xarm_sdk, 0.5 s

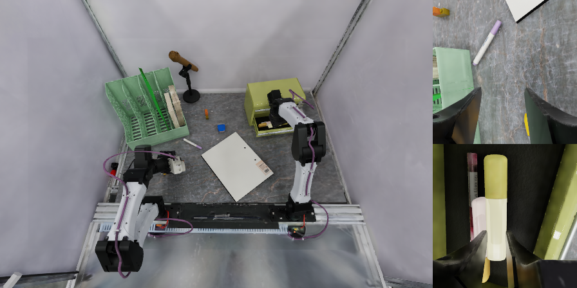R 465 -282 57, 31 -40 -86, -94 -26 -22, 22. L 220 227 131, 53 -63 -57, -80 -14 -58, 47. Camera -165 7 948, 49 3 -87, 1 -100 -3
right.set_servo_cartesian([464.9, -281.7, 57.3, -165.8, -27.5, -81.1])
right.set_gripper_position(221)
left.set_servo_cartesian([219.8, 227.0, 130.9, -134.5, -35.2, -110.4])
left.set_gripper_position(477)

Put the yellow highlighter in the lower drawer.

right.set_servo_cartesian([475.8, -290.7, 69.5, -161.7, -29.0, -83.6])
right.set_gripper_position(0)
left.set_servo_cartesian([219.9, 226.8, 131.1, -134.4, -35.2, -110.6])
left.set_gripper_position(481)
